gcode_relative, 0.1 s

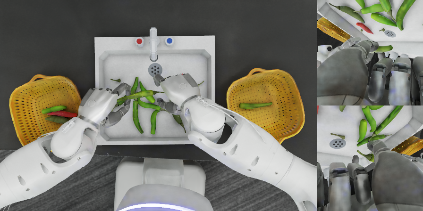R 463 1 100, -3 35 -94, -100 -8 0, 36, tips -48 -71 198, -45 -114 196, -24 -75 101, -4 -76 95, 16 -83 86. L 445 93 117, 19 -52 -83, 98 13 14, 7, tips -40 85 193, -40 99 192, -21 73 101, -1 75 98, 17 80 87. Camera 435 -1 856, -2 1 -100, 1 -100 -1

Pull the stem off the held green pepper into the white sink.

T1 G91 G1 X0.0 Y0.0 Z0.0 A0.0 B0.0 C0.0 S36.0
T2 G91 G1 X0.0 Y0.0 Z0.0 A0.0 B0.0 C0.0 S7.7
